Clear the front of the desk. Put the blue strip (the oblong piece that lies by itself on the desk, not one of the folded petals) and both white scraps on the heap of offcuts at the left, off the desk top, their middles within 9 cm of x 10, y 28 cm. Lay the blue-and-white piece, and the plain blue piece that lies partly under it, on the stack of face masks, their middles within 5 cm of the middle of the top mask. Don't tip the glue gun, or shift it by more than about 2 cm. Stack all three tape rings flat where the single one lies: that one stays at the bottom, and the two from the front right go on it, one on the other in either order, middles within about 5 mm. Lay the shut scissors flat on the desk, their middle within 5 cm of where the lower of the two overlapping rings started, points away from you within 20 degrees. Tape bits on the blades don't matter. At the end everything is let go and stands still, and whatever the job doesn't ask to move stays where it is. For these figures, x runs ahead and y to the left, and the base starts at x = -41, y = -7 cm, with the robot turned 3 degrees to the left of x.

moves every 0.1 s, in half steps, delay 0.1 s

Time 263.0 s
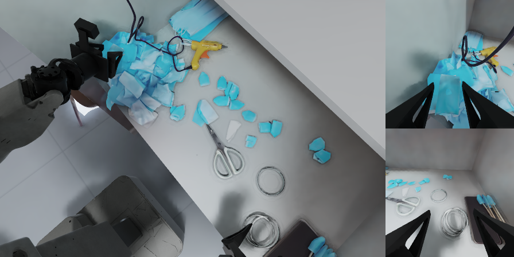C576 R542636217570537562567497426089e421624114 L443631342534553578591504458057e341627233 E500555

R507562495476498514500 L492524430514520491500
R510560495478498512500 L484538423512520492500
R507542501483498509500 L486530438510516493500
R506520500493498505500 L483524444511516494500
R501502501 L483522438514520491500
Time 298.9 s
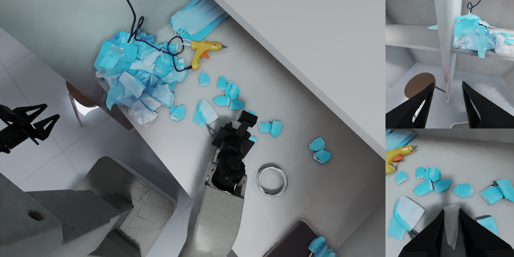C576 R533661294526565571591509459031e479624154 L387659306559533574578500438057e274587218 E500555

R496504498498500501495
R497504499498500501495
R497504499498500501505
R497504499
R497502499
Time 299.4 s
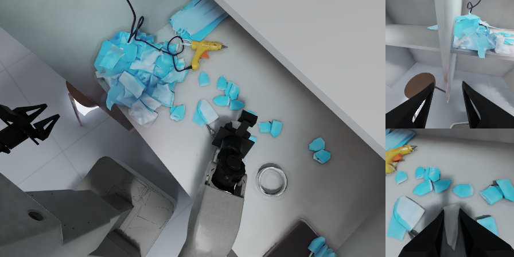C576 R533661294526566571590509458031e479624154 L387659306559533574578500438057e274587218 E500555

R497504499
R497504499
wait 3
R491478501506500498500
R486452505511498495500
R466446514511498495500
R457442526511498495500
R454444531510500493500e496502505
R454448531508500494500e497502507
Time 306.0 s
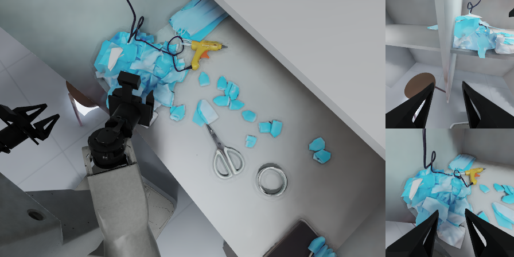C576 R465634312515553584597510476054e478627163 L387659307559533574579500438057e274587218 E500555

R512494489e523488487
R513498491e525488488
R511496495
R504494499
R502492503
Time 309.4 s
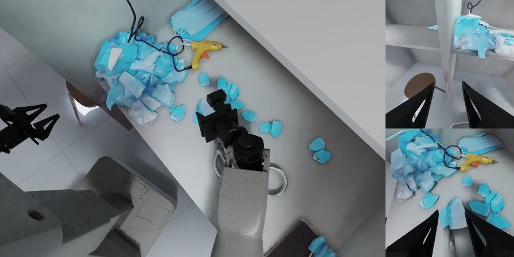C576 R509651303460561568589509544054e506612160 L387659307559533574579500438057e274587218 E500555

R511502495e504496499
R506500498
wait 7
R498518508496500498511
R496534515495502496511
R496526515496502498506
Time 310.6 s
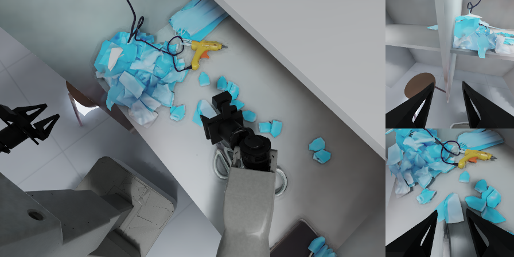C576 R513653302460563566589509545062e507612161 L387659307559533574579500438057e274587218 E500555

R492522513497502499500
R493526512496500498500
R498524511
R498514508497502499500
R498510504
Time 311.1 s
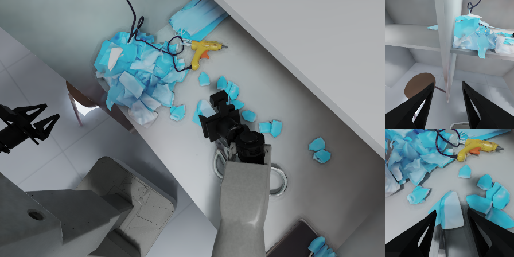C576 R512659304462566564589509544064e507613164 L387659307559533574579500438057e274587218 E500555

R495514503
R495516503
R497516502
R497516502
R496518501
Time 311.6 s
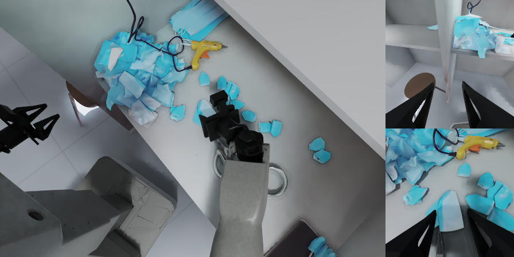C576 R512661305462566565590509543064e506614165 L387659307559533574579500438057e274587218 E500555

R494516499
R494516499
R494512499499500498495
R496512498499500498495
R495512496497500499490
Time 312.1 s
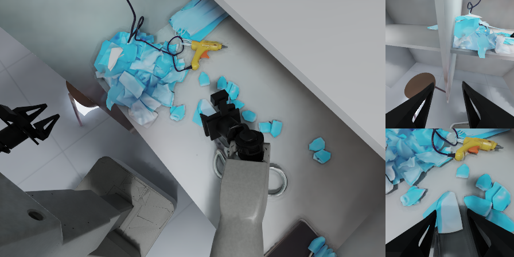C576 R513661306462566565590508544062e506614166 L387659307559533574578500438057e274587218 E500555

R495510496498500501490
R495510496498500501490
R499510496497502499490
R499510496497502499490
R502508496499502498490
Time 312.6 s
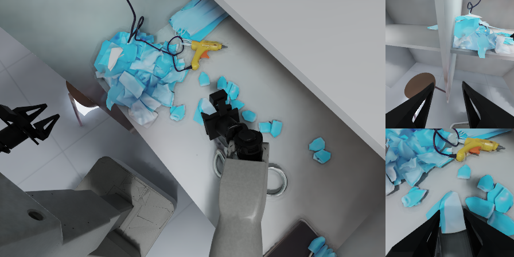C576 R512661306462565565589509544048e506614166 L387659307559533574578500438057e274587218 E500555

R502508496499500498495
R502508496499500498495
R501508494497500499495
R499508496497500499505
R501508497
R499508496
R501506497
R501506497
R499506496
R499506496
R501506497
R501506497
R501506497
R499508496
R501506497
R500480500504504502500
R499454506509506503500
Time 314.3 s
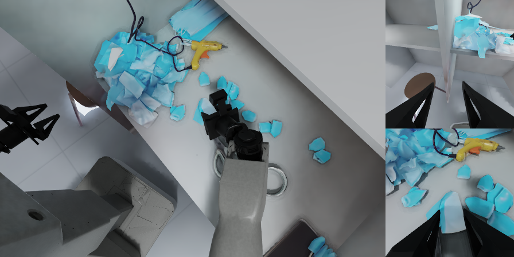C576 R512661306462565566590508543047e505615166 L387659307559533574579500438057e274587218 E500555

R495446532512508507500
R492440559512510507500
R489436573513508505500
R490438582513506505500
R495450585509508503500
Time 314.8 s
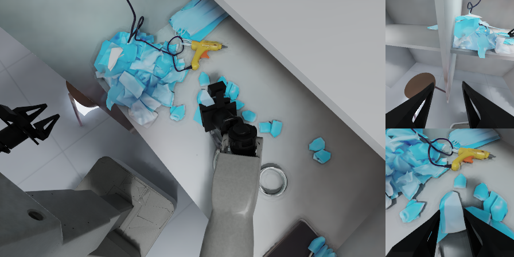C576 R510656313467563570593508536047e502618170 L387659307559533574578500438057e274587218 E500555

R496456590509510503500
R488460564508504504500
R487464562508504504500
R494464574508506502500
R498466583507508503500
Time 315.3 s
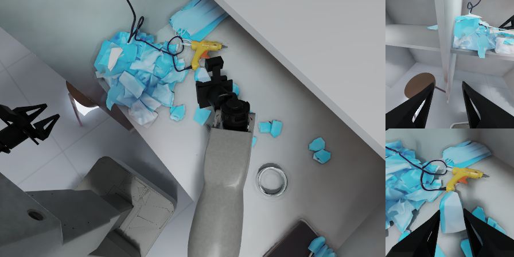C576 R509653329472560575595509529047e497622184 L387659307559533574578500438057e274587218 E500555

R498458564508504502500
R490458567508504502500
R492464573507506503500
R494468584505508504500
R495464564507504503500
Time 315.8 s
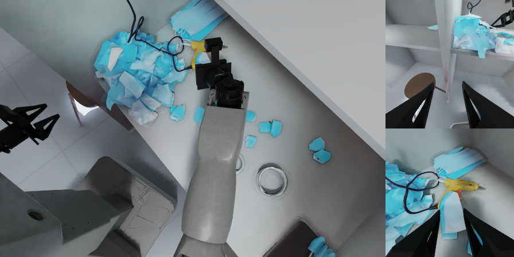C576 R509651342477560576597508522047e494623196 L387659307559533574578500438057e274587218 E500555

R490462567508504502500
R490468574507506503500
R494474584504508502500
R495466564505504504500
R490462567507504503500
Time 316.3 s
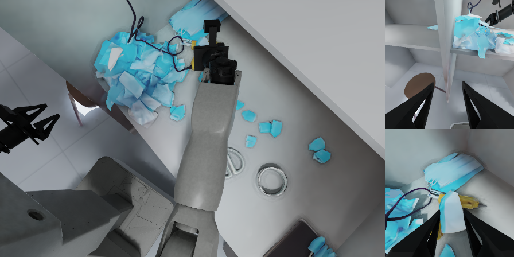C576 R509652359484561578599508514047e489622212 L387659307559533574578500438057e274587218 E500555

R493468575507506503500
R495474585504508502500e488476576
R495468564505506504500e497480555
R492464566507504503500
R494472577507506503500
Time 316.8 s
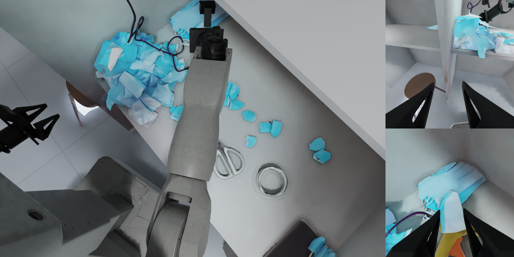C576 R507652372489562577599507508047e486619225 L387659307559533574578500438057e274587218 E500555

R500484575504508502500
R492480571503504505500
R494480562502504503500
R500482553501504502500
R500482539
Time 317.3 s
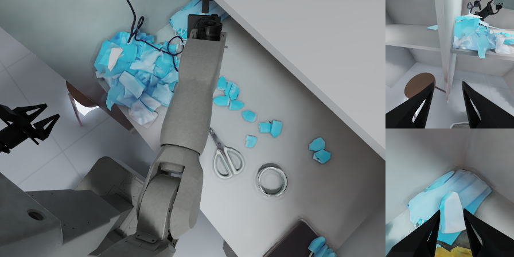C576 R507655387494564577600508502047e481613240 L387659307559533574579500438057e274587218 E500555

R500482532502500503500
R503482529
R503480529504502502500
R502478528
R496478527505500504500
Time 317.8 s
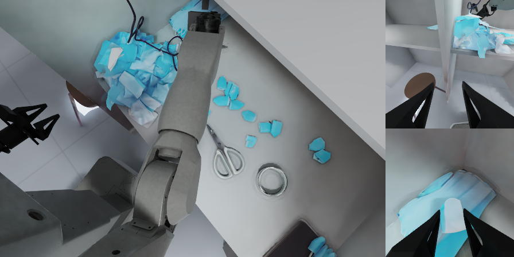C576 R507658391495566575600508500047e480609247 L387659307559533574579500438057e274587218 E500555

R501480526
R502482525502500503500e512478521
R502480521e513484513
R502480513502500503514
R502476511505500504513
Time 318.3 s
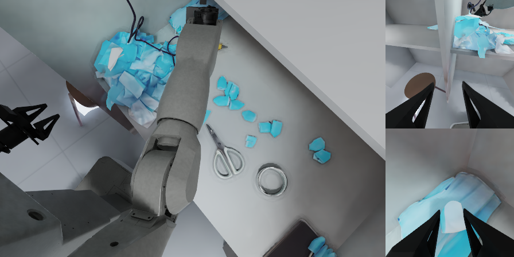C576 R506657395496567574600506500049e480606251 L387659307559533574579500438057e274587218 E500555

R501478509505500504509
R501478509505500504500
R500478510505500504500
R500482507505500504500
R501488504
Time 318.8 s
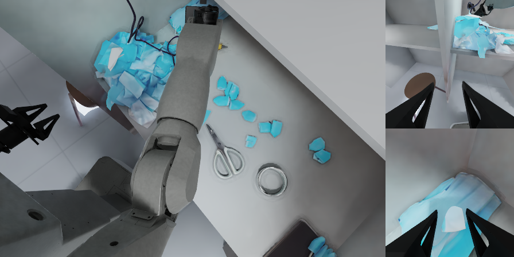C576 R506657395495567574600507499059e480605251 L387659307559533574579500438057e274587218 E500555

R499492503
R501496502
hold
R500476490510502500500
R500456478519504499500
R501464451516506499500
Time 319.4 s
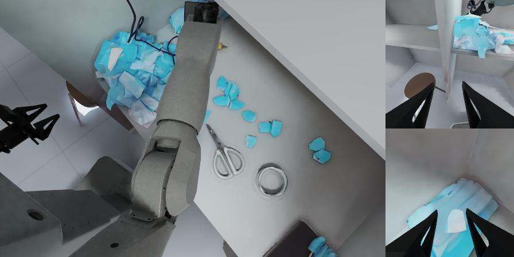C576 R505653396494564577600509500059e480606250 L387659307559533574579500438057e274587218 E500555

R503492426504506499500
R501506427500506500500
R502510428498506501500
R500510425497506499500
R498508422497506499500
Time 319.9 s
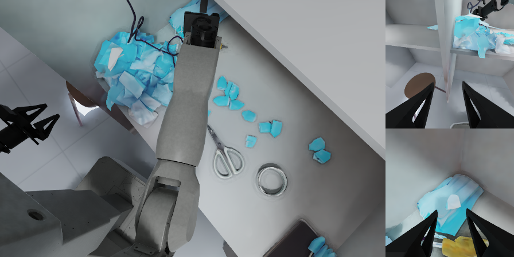C576 R506647383499557582600509495059e480618233 L387659307559533574579500438057e274587218 E500555

R497510420496506501500
R500516418493506500500
R501516420493506500500e503524426
R501512420496506501500e504520425
R503510418494506499500
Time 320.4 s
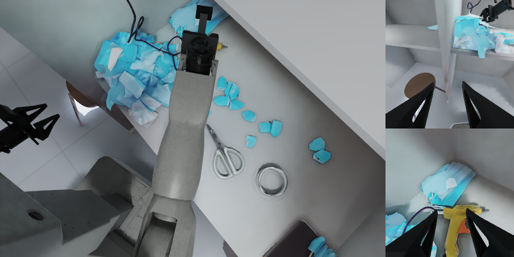C576 R505647365503560580599509490059e478625216 L387659307559533574579500438057e274587218 E500555

R498514419494506499500
R498514419494506499500
R494514420496506501500
R497512420494506502500
R498514419493506500500e504504425
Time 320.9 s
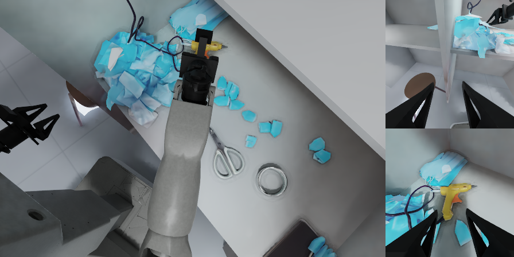C576 R505648344508562578598508484059e476630197 L387659307559533574579500438057e274587218 E500555

R498512419494506499500e511500423
R504508417494506499500
R498510448
R498512448496504501500
R494506441497504499500e506494441
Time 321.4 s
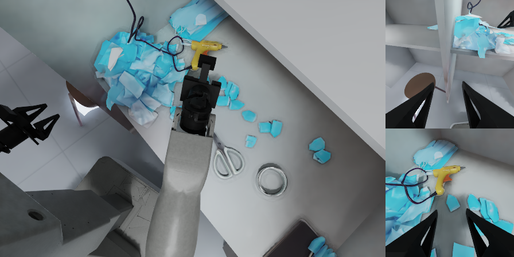C576 R507650326512565575597507478059e476630180 L387659307559533574578500438057e274587218 E500555

R494504424497504499500e509490424
R504514417492504498500
R506516426492506498500
R498510443494504499500
R491506458498502501500e516484453
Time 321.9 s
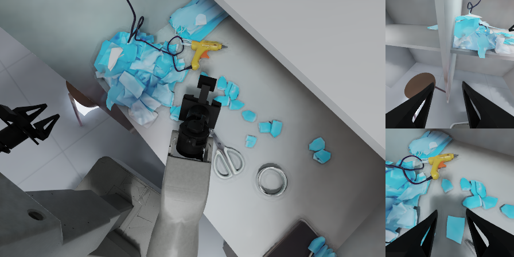C576 R507650311515568572596506474059e476628167 L387659307559533574579500438057e274587218 E500555

R495504467e529482461
R501506470496500498500
R511502473497504495500
R503502479e522486475
R495504482e530482477
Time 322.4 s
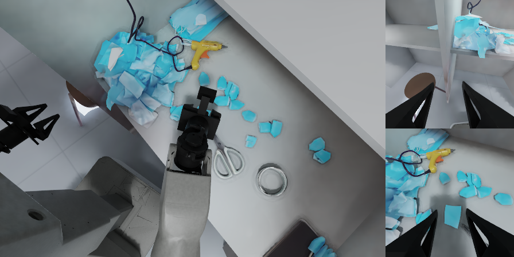C576 R507650304517568571596506471059e479626159 L387659307559533574579500438057e274587218 E500555

R495506482
R509502482499502498500
R505500482
R498502487e533482485
R497502495e537482490
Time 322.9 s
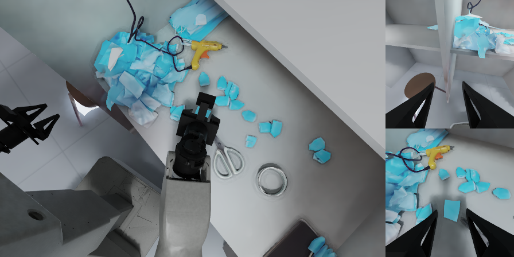C576 R506651300517569571596506471059e481624155 L387659307559533574579500438057e274587218 E500555

R501504494
R514496500
R504498502
hold
hold
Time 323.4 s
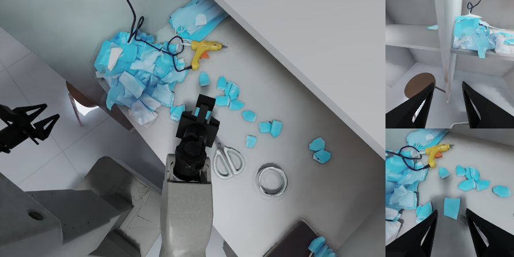C576 R506651299516569570595507471059e486621153 L387659307559533574579500438057e274587218 E500555

hold
R502516513496502501500
R504530524493502500500
R503524522e527496525
R505520518497500502500e537490519
R509520513
R521518513496502498500
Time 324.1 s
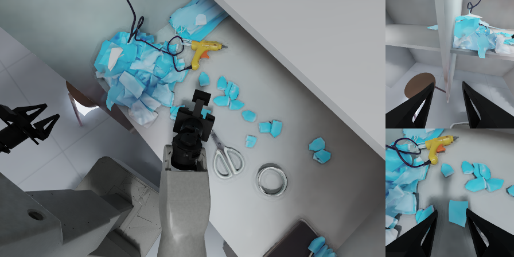C576 R504657304515572568595507471059e488622158 L387659307559533574579500438057e274587218 E500555

R508514509
R502512506e533486506
R498516504e538482503
R504512502
R521510498
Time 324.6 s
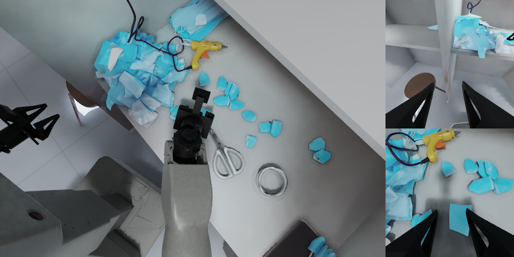C576 R504661306515572567595507471059e493620161 L387659307559533574579500438057e274587218 E500555

R508518497
R502518496e524486500
R499514496e524486500
R500514493495498503500
R502512492497500502495
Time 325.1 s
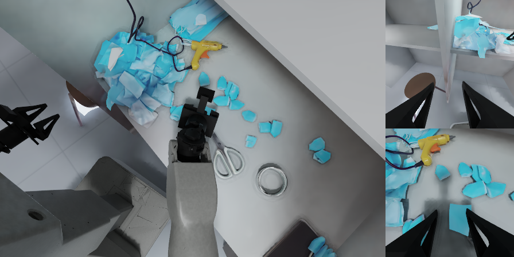C576 R507661307518571568595505470059e497619162 L387659307559533574579500438057e274587218 E500555

R499512491497500502495
R497512492497500502490
R497512492497500502490
R496510493497498502490
R494510494497498502490
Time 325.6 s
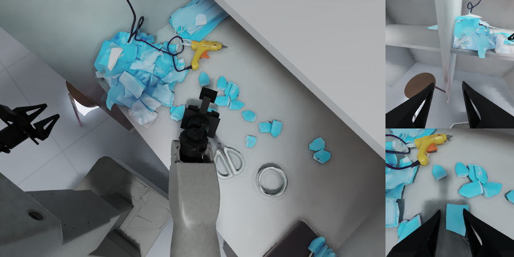C576 R509661307519571568595504469045e498618162 L387659307559533574579500438057e274587218 E500555

R492508496498498501490
R492508496499498503494
R493506497
R493506497
R495506496
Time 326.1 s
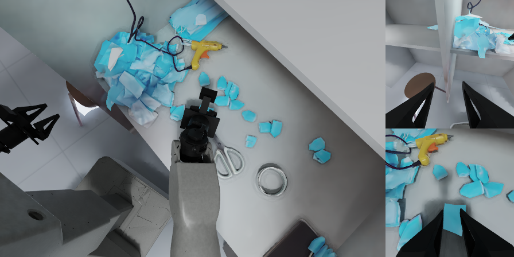C576 R508661307518571568595505470034e498618162 L387659307559533574579500438057e274587218 E500555

R495506496
R495506496
R496504498
R496506498
R494504499
R496504498
R495506496
R496506498
R496504498
R496504498
R496504498
R493506497
R496504498
R495506496
R496498498498500501530
R496492498498500501530
R502488496498502497518
R512484497e523486499
R516488499502502499500e533480499
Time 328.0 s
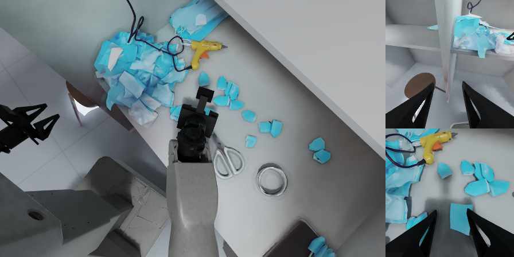C576 R505661307516573567595507470062e498618162 L387659307559533574579500438057e274587218 E500555

R522492504504498502500
R528496505
R525504505
R521508503e519488504
R517510500e521488503
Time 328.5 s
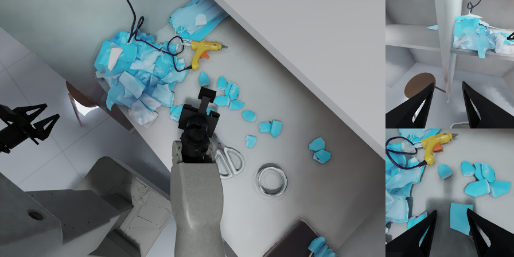C576 R506660307512571569595510472062e502616161 L387659307559533574579500438057e274587218 E500555

R518508498
R518508495
R515508494496502498495
R514508495496502498495
R514508495498502497490
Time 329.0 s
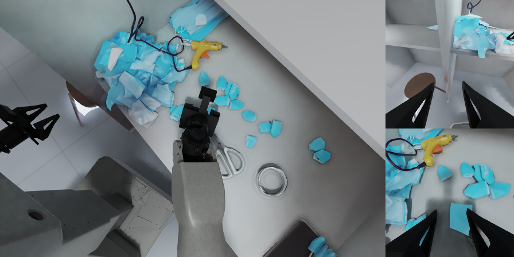C576 R507660308513571569596510472060e504614162 L387659307559533574579500438057e274587218 E500555

R511508495499502498490
R509508496499502498490
R507506496497500499490
R504506495497500499490
R502506496497500499491
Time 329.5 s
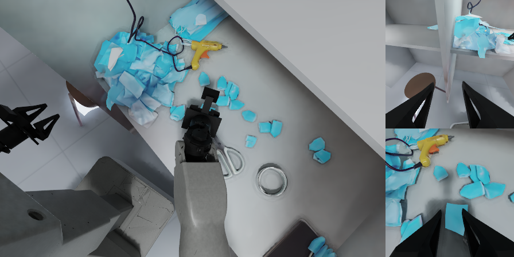C576 R509661307514571569595509471040e505614162 L387659307559533574579500438057e274587218 E500555

R499506496497500499495
R499506496
R499506496
R499506496
R499506496
R501506494
R499506496
R499506496
R499506496
R499506496
R501506494
R501506494
R499506496
R499506496
R499506496
R499506496
R499506496
R501506494
R501500494497500499530
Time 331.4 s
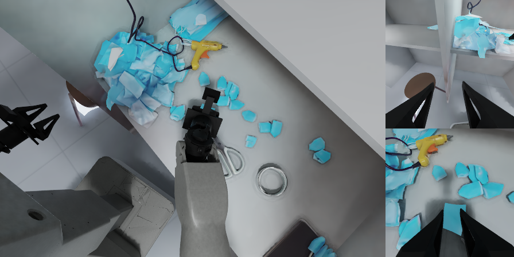C576 R510661307515571569595508471034e505614162 L387659307559533574579500438057e274587218 E500555

R501494494497500499530
R507490496498502497518
R512484497
R516490499502504499500e519488499
R521496503503504501500e520486501
